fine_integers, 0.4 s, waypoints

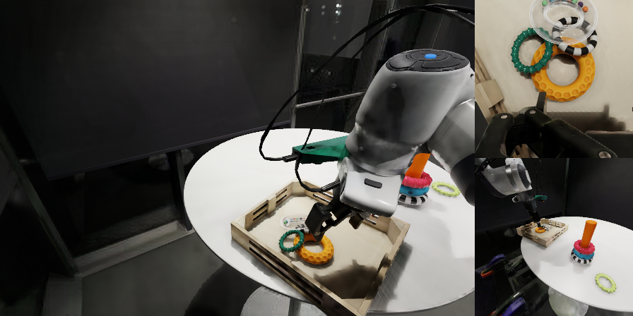R 489 221 79, 22 -6 -97, -20 -98 2, 88. Camera 283 556 444, 77 -42 -47, -50 -87 -4
48942,22122,7943,30643,-2996,3484,8754

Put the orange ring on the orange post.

48918,23687,6372,31260,585,3798,8780
